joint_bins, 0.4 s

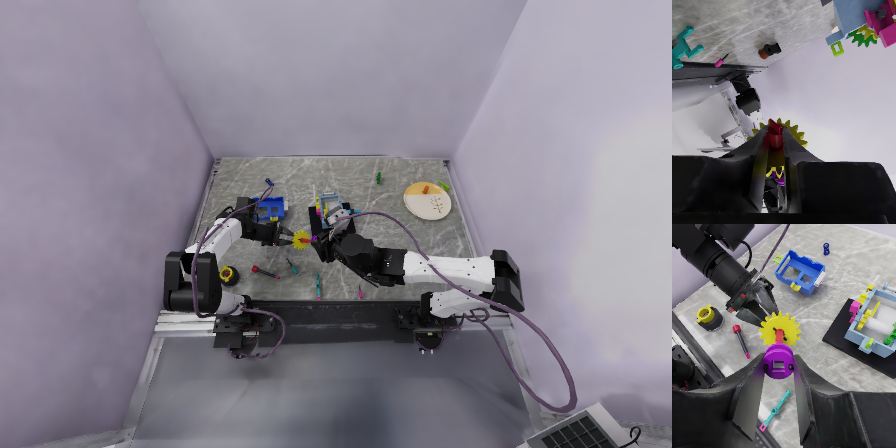R joints 74 72 52 3 29 17, 175 57 251, 69 68 -25, 67 -73 -14, 29. L joints -4 80 47 -42 54 -77, 230 133 156, 10 -81 -58, 88 -19 43, 13. Camera -196 22 937, 53 -3 -85, -2 -100 2

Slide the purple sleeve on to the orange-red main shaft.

126 131 126 133 126 127 0 128 128 128 128 128 128 0
